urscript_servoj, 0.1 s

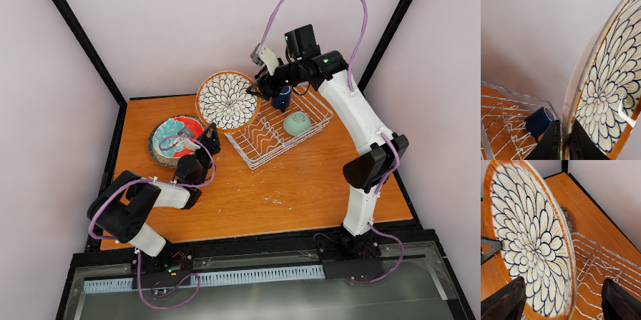R joints 23 110 126 -57 -28 -23, 422 -27 354, 40 71 -57, 87 -49 0, 56. L joints -35 89 24 77 -16 -50, 362 113 235, 94 -30 18, -32 -53 79, 5. Camera -161 36 883, 52 -1 -86, -6 -100 -3
servoj([0.4046, 1.9258, 2.2052, -0.9945, -0.4966, -0.4018]) # right
rq_move(94) # right
servoj([-0.6102, 1.5614, 0.4212, 1.3398, -0.2780, -0.8770]) # left
rq_move(241) # left

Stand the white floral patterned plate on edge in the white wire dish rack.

servoj([0.4178, 1.9612, 2.2043, -0.9686, -0.4857, -0.3799]) # right
rq_move(97) # right
rq_move(255) # left
